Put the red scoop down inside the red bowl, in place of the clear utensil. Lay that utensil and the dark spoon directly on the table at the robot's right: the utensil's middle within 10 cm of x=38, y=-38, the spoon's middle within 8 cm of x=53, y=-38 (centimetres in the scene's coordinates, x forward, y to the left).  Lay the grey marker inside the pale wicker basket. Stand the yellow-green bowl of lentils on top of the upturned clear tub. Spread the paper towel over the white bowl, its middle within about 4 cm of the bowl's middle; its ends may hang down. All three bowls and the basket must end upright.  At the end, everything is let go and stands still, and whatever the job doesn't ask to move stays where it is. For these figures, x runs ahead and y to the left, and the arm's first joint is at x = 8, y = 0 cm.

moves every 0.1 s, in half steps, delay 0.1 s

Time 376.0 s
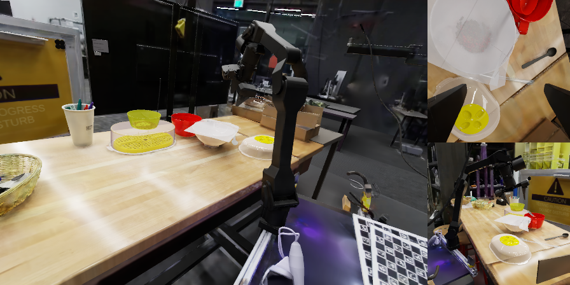C522 R520533455486593534480464591086

hold
hold
hold
hold
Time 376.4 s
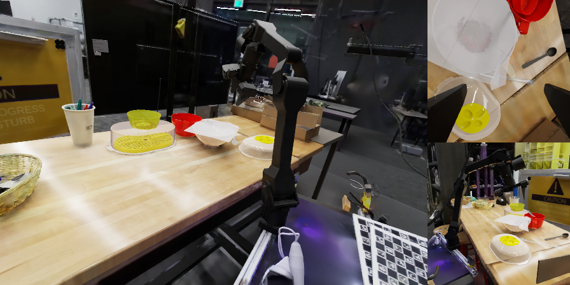C522 R520533455486593534480464591086

hold
hold
hold
hold
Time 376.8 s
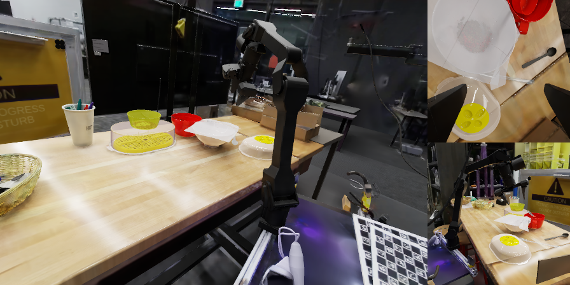C522 R520533455486593534480464591086

hold
hold
hold
hold
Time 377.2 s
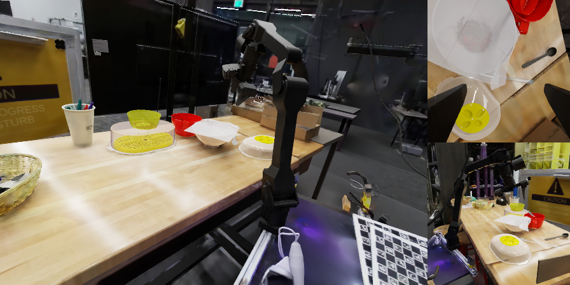C522 R520533455486593534480464591086

done
